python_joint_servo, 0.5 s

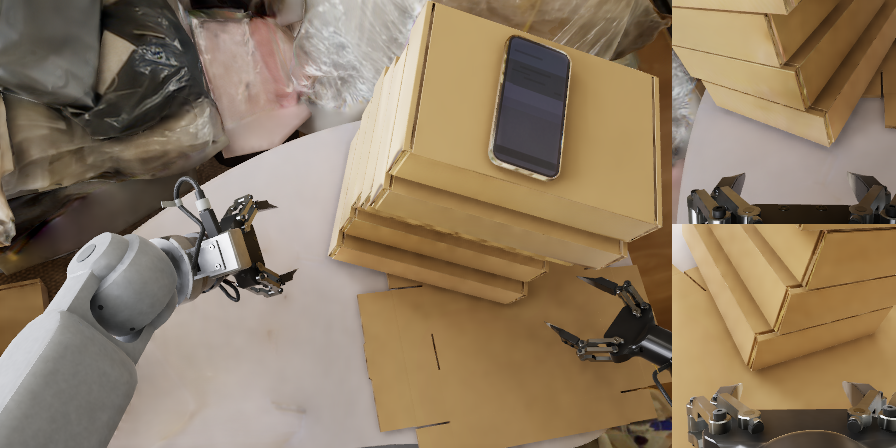R joints -97 41 30 86 10 12 -26, 319 -354 66, 60 44 -67, 72 -66 21, 88. L joints 59 -56 2 -86 6 4 37, 422 69 69, 37 -66 -65, -93 -29 -23, 88. Camera 158 211 858, 33 -25 -91, -9 -97 23
right.servo_j([-1.701, 0.722, 0.518, 1.509, 0.180, 0.212, -0.457])
right.gripper.move(0.088)
left.servo_j([1.029, -0.984, 0.034, -1.509, 0.111, 0.064, 0.647])
left.gripper.move(0.088)

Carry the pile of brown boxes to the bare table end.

right.servo_j([-1.621, 0.715, 0.465, 1.443, 0.136, 0.249, -0.494])
left.servo_j([0.892, -1.029, 0.111, -1.378, 0.165, -0.010, 0.743])
